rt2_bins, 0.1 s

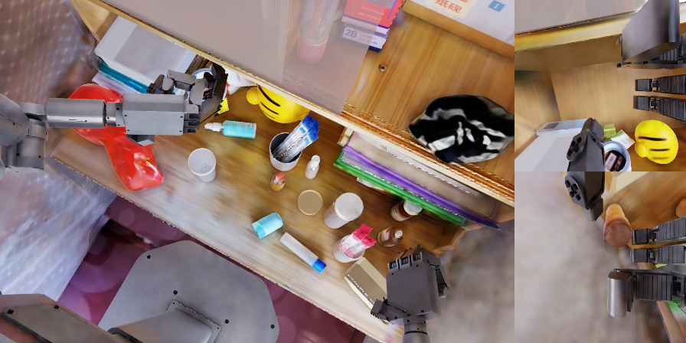R 414 -457 79, 11 -62 -78, -99 -9 -7, 59, tips -59 -57 142, -74 -125 141, -50 -142 139, -6 -90 64. L 529 185 306, 83 45 -35, 54 -81 25, 69, tips -58 73 136, -71 149 128, -49 176 130, -11 105 33. Camera 247 -128 1093, 23 12 -97, 47 -88 0

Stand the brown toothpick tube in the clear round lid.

0 129 127 128 128 128 128 128 128 128 128 128 128 128 128 128 128 128 128 128 128 128 128 128 128 128 113 128 128 128 128 128 128 128 128 128 128 128 128
